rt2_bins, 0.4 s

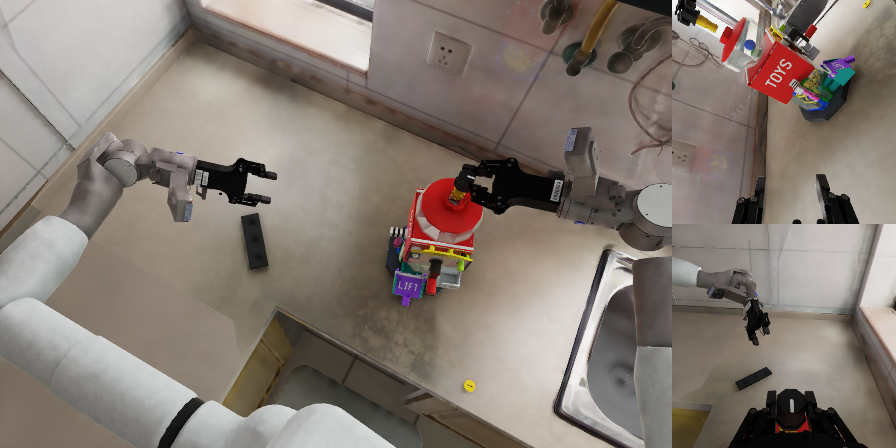R 515 12 392, -9 96 -25, 100 10 0, 26. L 412 349 235, 38 -87 -30, -62 0 -78, 47. Camera 99 26 1024, 36 19 -91, 47 -88 0

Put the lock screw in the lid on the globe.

0 127 127 122 130 126 128 255 128 128 128 128 128 128 83
